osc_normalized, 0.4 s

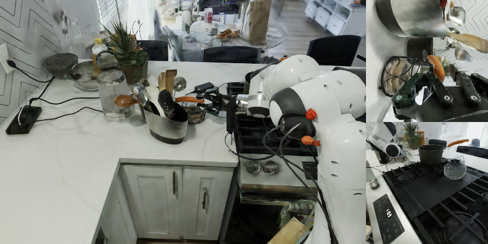R 685 -126 146, 83 54 -13, 12 5 99, 37. Camera 30 471 762, 61 -47 -64, -61 -79 0

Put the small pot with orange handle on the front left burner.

[0.066, 0.036, -0.014, 0.000, -0.004, 0.005, 0.16]
